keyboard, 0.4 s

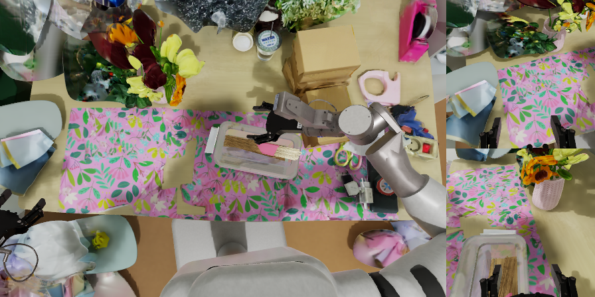R 82 823 238, -80 57 18, 22 0 98, 70. L -429 719 36, 20 59 79, 97 2 -26, 70. Camera 973, 0 98 20, 100 0 0

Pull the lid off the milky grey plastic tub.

R> a3 f8 s3 q1 l1
